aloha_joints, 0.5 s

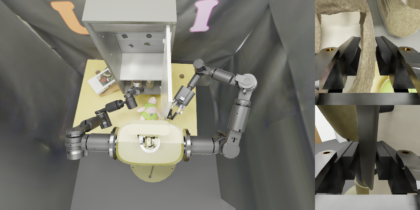R joints 21 78 -34 -75 13 -88 69, 172 -115 520, -80 54 -27, 56 83 0, 20. L joints -114 -94 159 -107 7 101 -60, 491 126 224, 53 -11 -84, -15 -99 3, 20. Camera -47 -27 1421, 31 -1 -95, 2 -100 1
[-1.997, -1.633, 2.768, -1.859, 0.114, 1.767, -1.043, 0.26, 0.371, 1.369, -0.586, -1.317, 0.235, -1.542, 1.202, 0.26]

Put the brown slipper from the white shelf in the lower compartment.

[-1.961, -1.620, 2.778, -1.835, 0.184, 1.709, -1.020, 0.00, 0.371, 1.369, -0.586, -1.317, 0.235, -1.542, 1.202, 0.21]
